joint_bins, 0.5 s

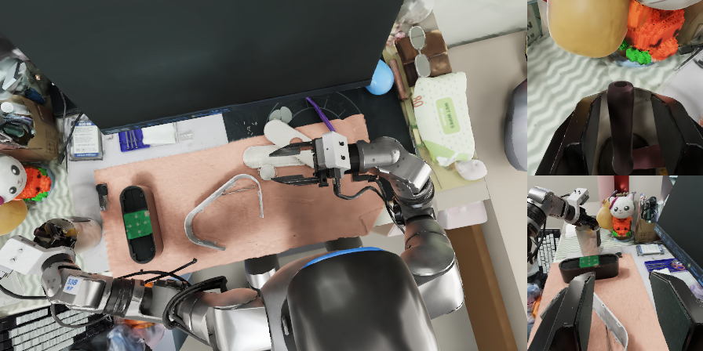R joints -34 -25 0 -43 48 60 40, 213 32 242, 12 99 -10, 99 -13 -6, 36. L joints -14 48 64 13 -2 58 -25, 197 524 111, 63 55 -54, 66 -76 0, 35. Camera 162 64 743, 8 -2 -100, -22 -98 0

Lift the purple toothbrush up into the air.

128 128 128 128 128 128 128 112 159 136 154 70 109 186 93 112
